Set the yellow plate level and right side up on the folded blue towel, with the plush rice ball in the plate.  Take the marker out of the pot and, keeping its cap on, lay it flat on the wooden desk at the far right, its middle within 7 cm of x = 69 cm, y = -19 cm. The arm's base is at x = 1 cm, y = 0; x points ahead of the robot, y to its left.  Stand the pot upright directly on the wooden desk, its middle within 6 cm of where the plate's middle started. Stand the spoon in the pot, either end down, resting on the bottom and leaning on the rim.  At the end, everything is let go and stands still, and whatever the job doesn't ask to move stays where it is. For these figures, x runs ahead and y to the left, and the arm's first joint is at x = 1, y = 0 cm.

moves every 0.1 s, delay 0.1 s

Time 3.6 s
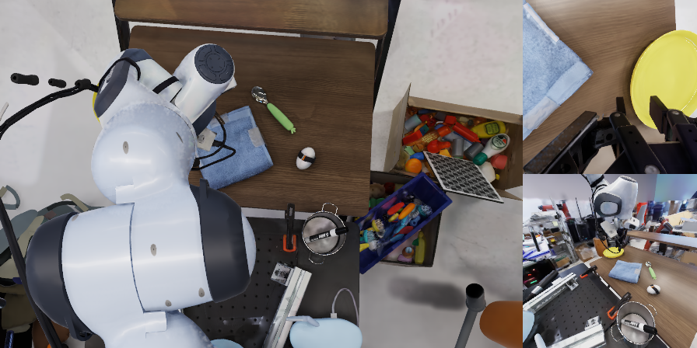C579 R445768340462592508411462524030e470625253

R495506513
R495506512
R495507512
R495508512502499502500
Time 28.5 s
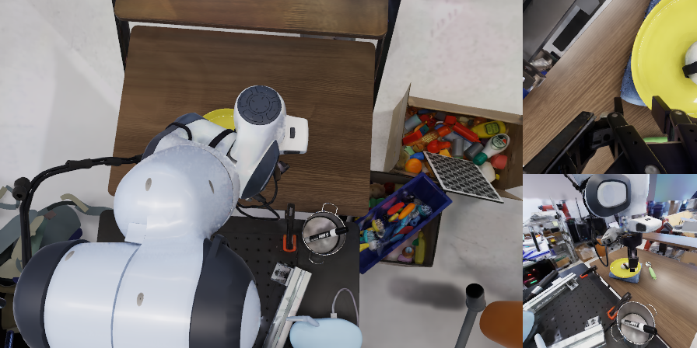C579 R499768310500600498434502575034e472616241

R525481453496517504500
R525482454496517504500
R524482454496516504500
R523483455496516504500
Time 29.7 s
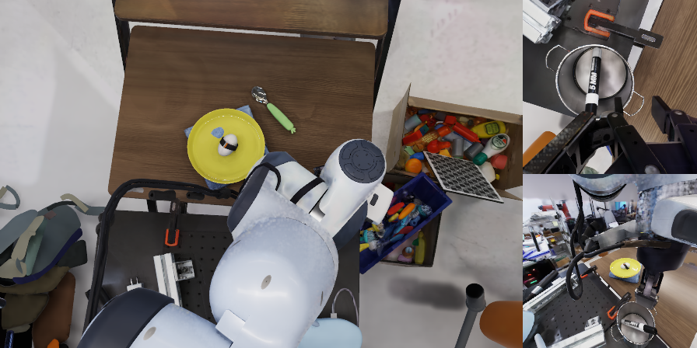C579 R531759282495600493470505595034e487608223

R496493481498507504500
R495494482498506503500
R495494483498505503500
R495495483498505503500
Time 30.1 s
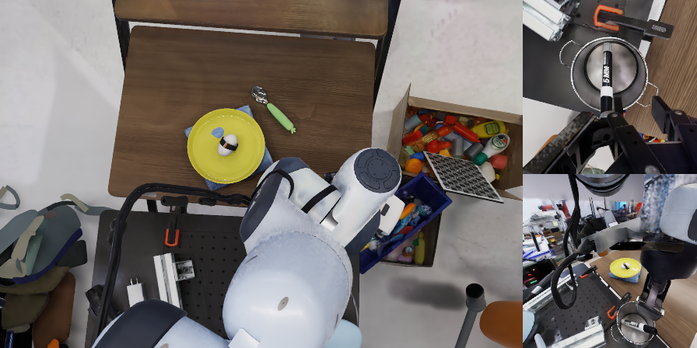C579 R535758279494600493476506597034e489608220

R495494483498505503500
R496494483498506503500
R496494483498506503500
R495494484499505503500
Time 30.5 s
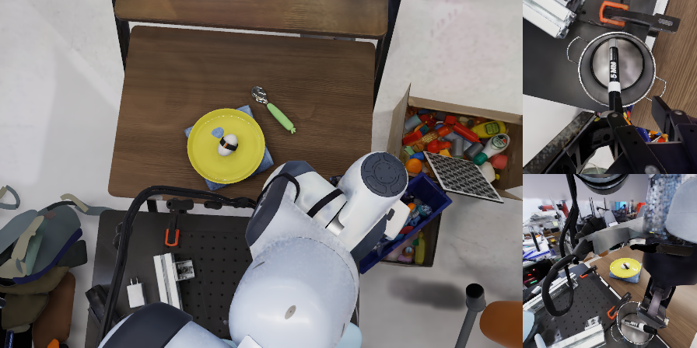C579 R537757276494600492479506598034e490608219

R492495486499504503500
R490496488499503503500
R488496490498503503500
R488497490498502503500
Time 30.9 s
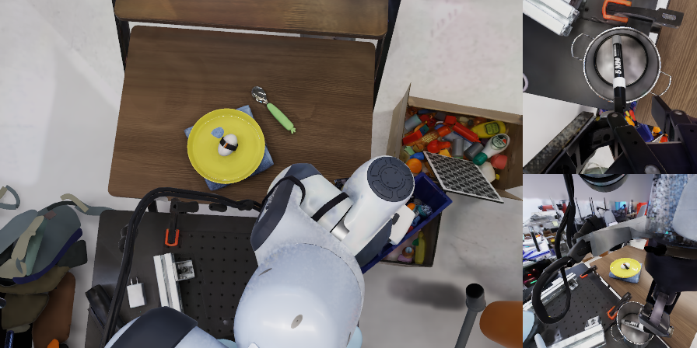C579 R538757276494600493480506598034e490607218

R488497490498502503500
R490497492499502503500
R492497495
R495498498
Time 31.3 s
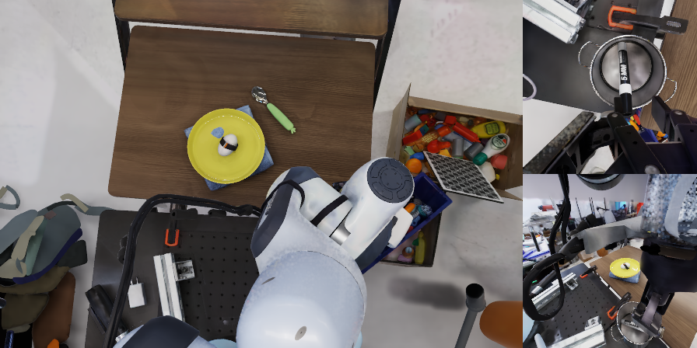C579 R536756273491599491482507598034e491607216

R497499501
hold
hold
R502502500
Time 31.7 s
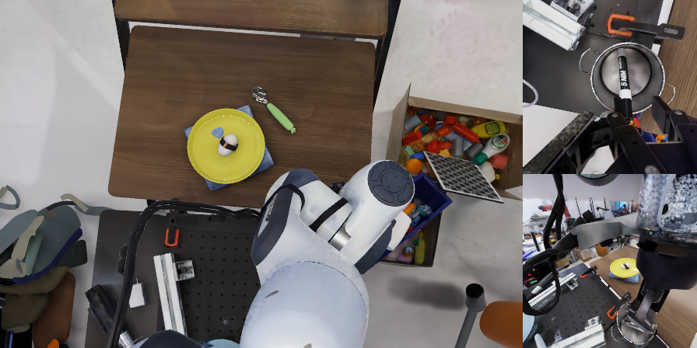C579 R534756273490599492482506598034e491607214

R503502500
R503502499
R503502500
R503502500
R502502500
R502501500
R502501501
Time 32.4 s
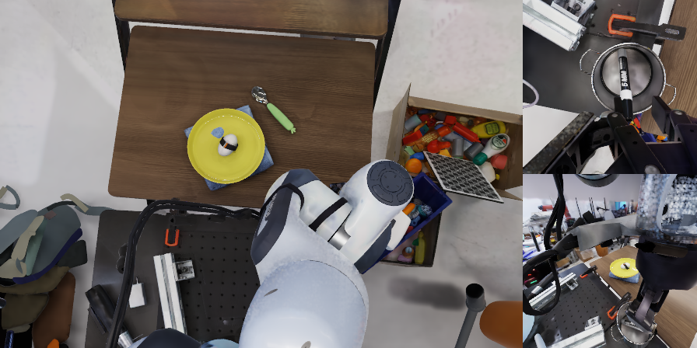C579 R535756273490599491482507598034e491607214

R502500502
R502499502
R501499502
hold
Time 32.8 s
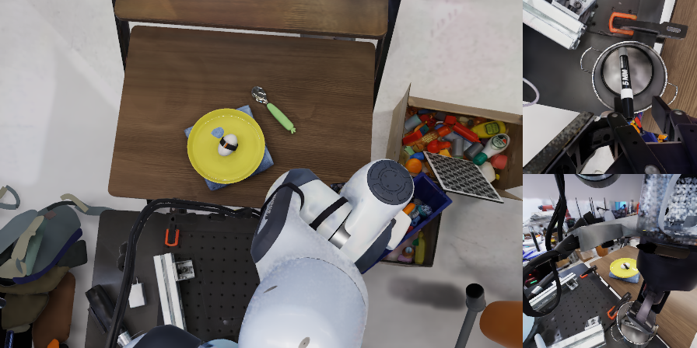C579 R535756273490599491482507598034e491607215

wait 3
R499506499
R498512498
R497517496
R497522495
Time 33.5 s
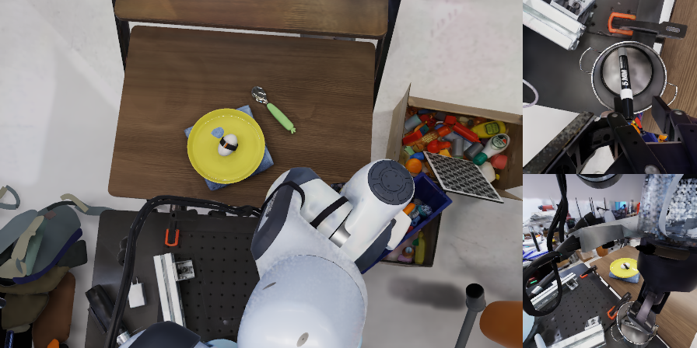C579 R535757273490599491483507598034e490607217

R498524495
R498525495
R499525495
R500525494
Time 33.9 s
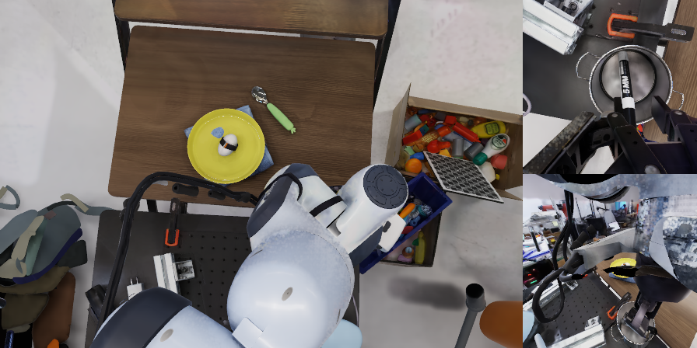C579 R533763272489599491483507598034e488609225

R501523494
R503521494
R503520495
R503519496
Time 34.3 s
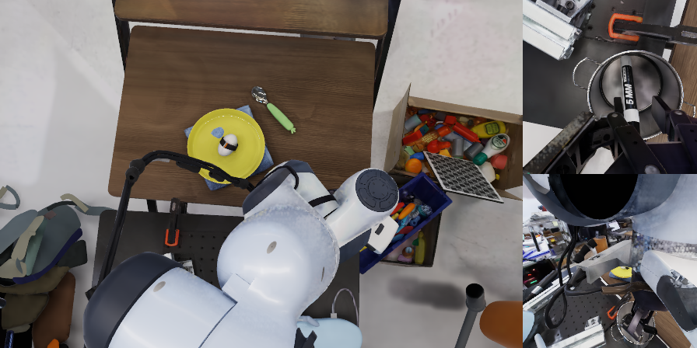C579 R532769271490599490483508598034e487612232

R504513497
R505508498
R505504499
R505501500
